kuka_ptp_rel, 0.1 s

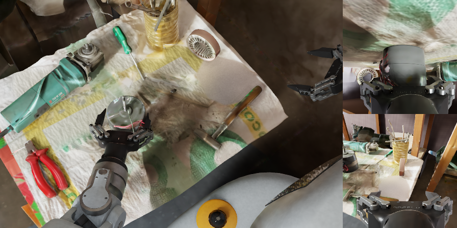R joints -117 70 70 132 20 -27 -38, 321 -324 147, 79 28 -54, 35 -94 3, 102. L joints 7 -39 80 -101 117 19 18, 508 28 57, 69 -64 -33, 68 73 0, 101. Camera 61 227 962, 37 -27 -89, -60 -80 0

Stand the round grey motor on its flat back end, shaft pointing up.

R: PTP_REL {A1 0.96, A2 -1.08, A3 -0.55, A4 -1.04, A5 -0.04, A6 0.70, A7 -0.36}
L: PTP_REL {A1 -0.01, A2 0.23, A3 -0.01, A4 -0.13, A5 0.06, A6 0.25, A7 -0.27}
L: GRIP(101.8)
